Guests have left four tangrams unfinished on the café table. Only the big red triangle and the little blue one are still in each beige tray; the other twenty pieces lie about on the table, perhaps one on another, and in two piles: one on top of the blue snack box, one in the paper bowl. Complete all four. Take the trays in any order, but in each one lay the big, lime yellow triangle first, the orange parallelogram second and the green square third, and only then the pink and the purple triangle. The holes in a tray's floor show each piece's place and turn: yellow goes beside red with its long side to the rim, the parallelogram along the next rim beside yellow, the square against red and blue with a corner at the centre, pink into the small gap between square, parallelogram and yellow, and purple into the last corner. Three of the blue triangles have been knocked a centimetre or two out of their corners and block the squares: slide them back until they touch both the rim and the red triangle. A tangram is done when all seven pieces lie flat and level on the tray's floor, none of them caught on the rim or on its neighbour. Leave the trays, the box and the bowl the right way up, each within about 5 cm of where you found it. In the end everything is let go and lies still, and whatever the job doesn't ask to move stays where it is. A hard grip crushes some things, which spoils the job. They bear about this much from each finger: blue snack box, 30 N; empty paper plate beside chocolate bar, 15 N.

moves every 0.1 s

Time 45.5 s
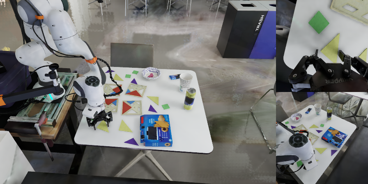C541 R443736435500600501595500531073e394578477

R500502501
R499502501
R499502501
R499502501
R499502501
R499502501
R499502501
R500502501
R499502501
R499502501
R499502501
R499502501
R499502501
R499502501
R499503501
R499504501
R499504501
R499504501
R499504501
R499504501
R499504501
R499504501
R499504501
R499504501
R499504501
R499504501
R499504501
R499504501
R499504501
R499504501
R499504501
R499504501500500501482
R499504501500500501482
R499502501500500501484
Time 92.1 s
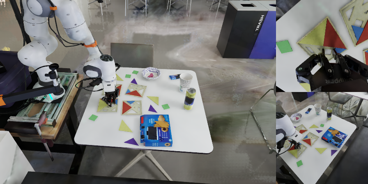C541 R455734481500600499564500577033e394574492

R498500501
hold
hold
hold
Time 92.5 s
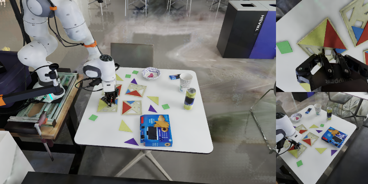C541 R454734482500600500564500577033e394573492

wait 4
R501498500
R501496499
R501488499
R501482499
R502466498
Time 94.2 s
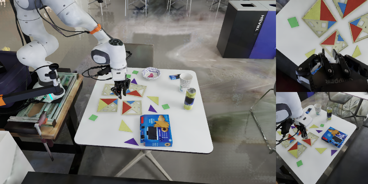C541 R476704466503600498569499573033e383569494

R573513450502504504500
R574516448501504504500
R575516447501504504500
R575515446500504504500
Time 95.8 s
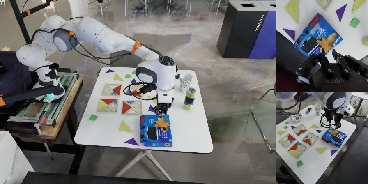C541 R530705430503600502576496565033e421607473

R500511495497500504500
R502509495497500503500
R503505496
R503501497
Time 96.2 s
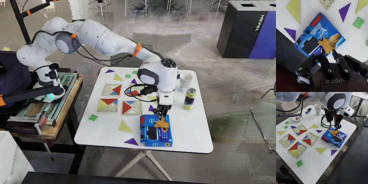C541 R530708429500600500575500566033e423610473

R502498498
R500497498
R499497499
R498499500
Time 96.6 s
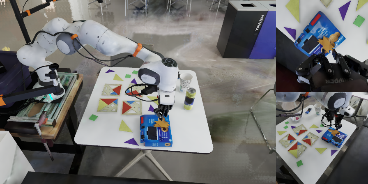C541 R531708428500600499576501565033e423611473

R498500501
R498500501
R498500501
R498500501
R498500501
R498500501
R498500501
R498500501
R498500501
R498506502
R498511502
R499516502
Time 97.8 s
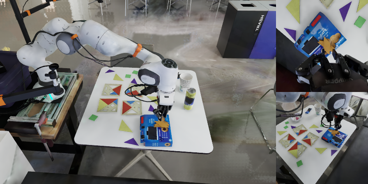C541 R530709429498600500576501565033e423611473

R501519501500499499500
R504521500
R505523499500498497500
R506523499499498497500
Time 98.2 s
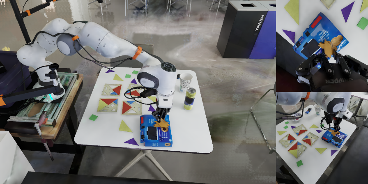C541 R528715430498600500576502565033e424612473

R506523498499498497500
R507520498
R507517497
R507512497
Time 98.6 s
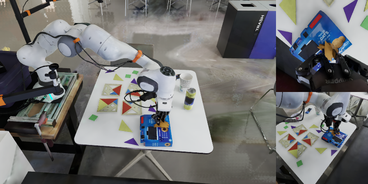C541 R528720430498600501576501565033e424614473

R507508497
R507506497
R507504497
R507504497
R507504497
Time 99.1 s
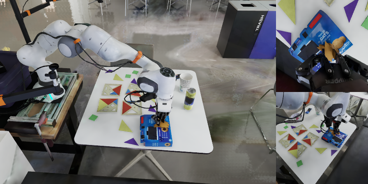C541 R528721430498600500576501565033e425615473

R507504497
R506504498
R504502499
R503501499
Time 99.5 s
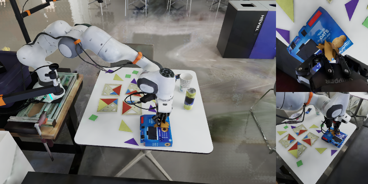C541 R530722429500600500575500566033e425615473

R502500499
hold
hold
R501499500501501500493
R501499500501501500493
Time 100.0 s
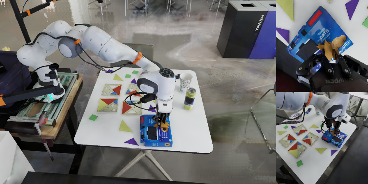C541 R530722429500600499575500566030e425615472

R501500500501501500495
hold
hold
hold
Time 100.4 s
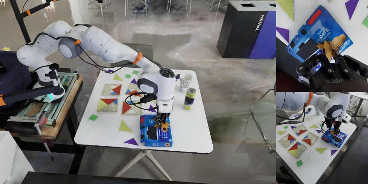C541 R530722429500600499575500566028e425616472

hold
hold
R499500502
R499500502
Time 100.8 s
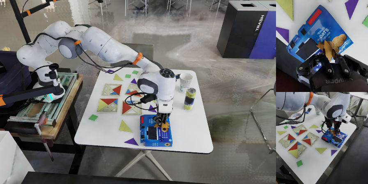C541 R530722429500600500575500566028e425616472

R496494503500499500500
R493489505
R476485513500493498500
R457481521500488497500
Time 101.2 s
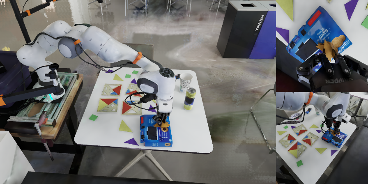C541 R530721430501600500573499568028e424613472

R435481531499482495500
R417482538498479494500
R403484544498477494500
R389491550497476496500
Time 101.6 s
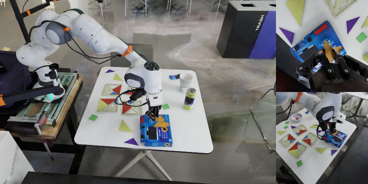C541 R519715436510599500559494581028e413596474

R379500555497476497500
R376506556497476497500
R379504554496476496500
R387497549495477494500
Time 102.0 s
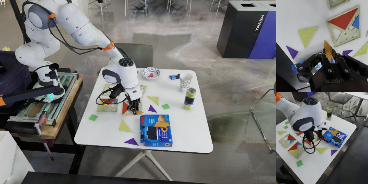C541 R491719451513599502538493592028e398580479

R393492544494477493500
R397490541493477492500
R399498537491478492500
R401506533490478492500
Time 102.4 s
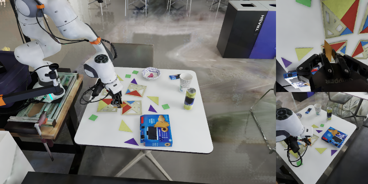C541 R467720466521598506517491598028e386571486

R415519522489482494500
R428528513489485496500
R446530502490489498500
R462530495492493500500e513520450
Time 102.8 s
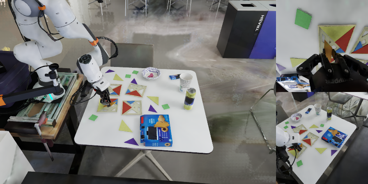C541 R451726473526597503503496600028e384570486

R477521492495496501500
R485513491496497501500
R490505491495497501500
R491500489494498500500
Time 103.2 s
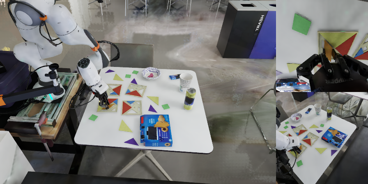C541 R449731474526597504501495600028e386574477

R490498488494499501500e500500501
R488498489494499501500
R491499491496499501500
R495499495497499500500
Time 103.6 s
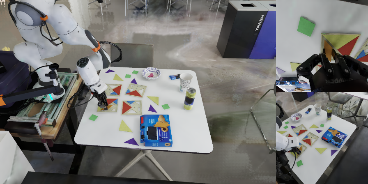C541 R447730471525597501500499600028e387574477

R497500498
R496500499e499499501
R496501500e499498503
R496501500
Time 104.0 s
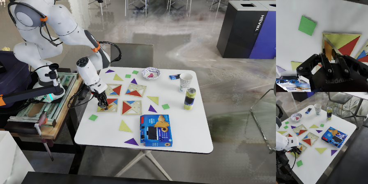C541 R448730471526597500499500600028e386575476

R495501500
R496500499
R498499498
R499498498
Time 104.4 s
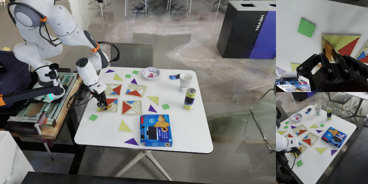C541 R446731471525597500500500600028e386575476

R500498498
R500498499
hold
hold
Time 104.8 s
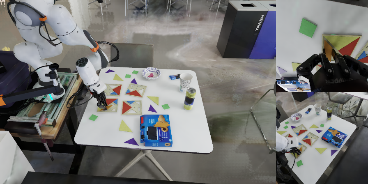C541 R446730470525597499500501600028e386574476

hold
R501500502
R501500502
R501500502
R501502503
R501503503
R500503502
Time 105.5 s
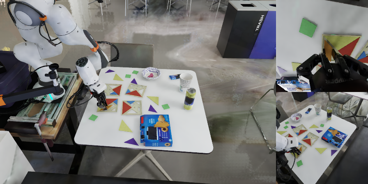C541 R446730471525597499500501600028e386574477

R499504501e503503497
R497504499
R495504498
R493503497
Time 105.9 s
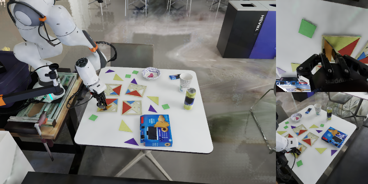C541 R446731471525597500499500600028e386574476

R494502496
R494502495
R495501496
R498501498
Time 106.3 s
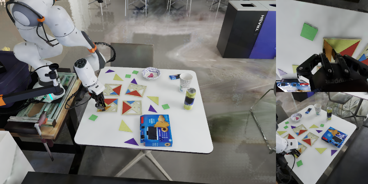C541 R444731470524597500500500600028e385574476

hold
hold
hold
hold
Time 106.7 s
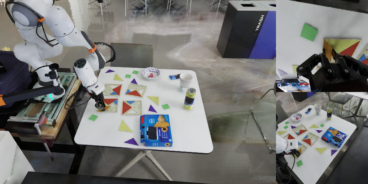C541 R443731470524597500500500600028e385574475

hold
hold
hold
hold
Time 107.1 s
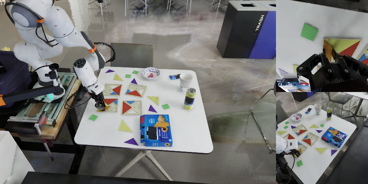C541 R444731470525597499500501600028e385574474

hold
hold
hold
hold
R501500500500499501507e501499504
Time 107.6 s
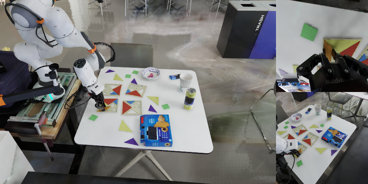C541 R444731470525597499500501600028e385575474

R501500500500499501507e501499504
R501500500500500501507
R503499500
R503499501
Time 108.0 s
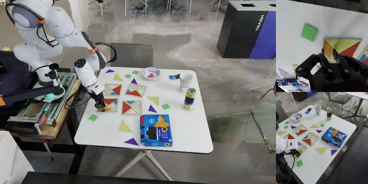C541 R444731470525597499500501600035e385575474

hold
hold
R499500498
R498500498
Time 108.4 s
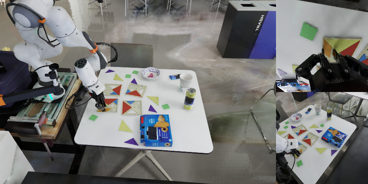C541 R444732470524597500500500600035e386575474

R498499498
R500495499
R501490499
R501482498
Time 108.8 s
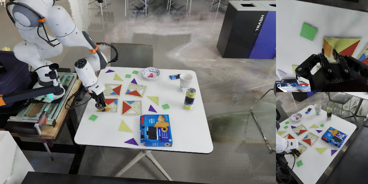C541 R444731470524597501500499600035e385574476

R500475498
R499474498e479478547
R498475498e479481546
R493483498
